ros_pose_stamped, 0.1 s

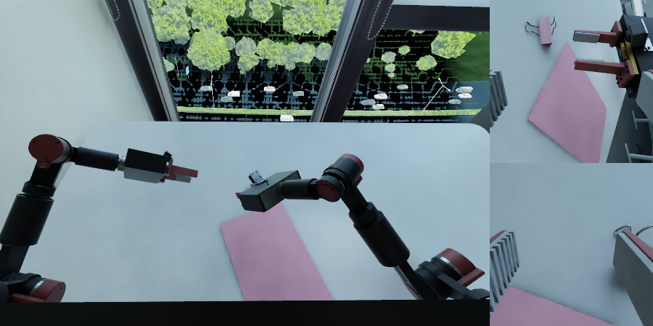R 465 -9 91, 43 52 -74, 61 -77 -18, 50. L 473 150 155, 7 -90 -43, -34 -43 84, 70. Base. Head 0 52. Camera 109 3 684, 61 -1 -79, -1 -100 1
right_pose: {position: {x: 0.4646, y: -0.0093, z: 0.0910}, orientation: {x: -0.890, y: -0.279, z: -0.303, w: 0.195}}
right_gripper: {position: 0.0500}
left_pose: {position: {x: 0.4728, y: 0.1504, z: 0.1551}, orientation: {x: 0.837, y: -0.128, z: 0.122, w: 0.518}}
left_gripper: {position: 0.0700}
base: {forward: 0.0000, left: 0.0000, turn_left: 0.000}
head: {pan: 0.000, tilt: 0.907}

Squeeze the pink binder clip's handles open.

right_pose: {position: {x: 0.4706, y: -0.0268, z: 0.0896}, orientation: {x: -0.873, y: -0.333, z: -0.302, w: 0.189}}
right_gripper: {position: 0.0598}
left_pose: {position: {x: 0.4728, y: 0.1503, z: 0.1551}, orientation: {x: 0.837, y: -0.128, z: 0.122, w: 0.518}}
base: {forward: 0.0000, left: -0.0001, turn_left: 0.000}
head: {pan: 0.000, tilt: 0.905}
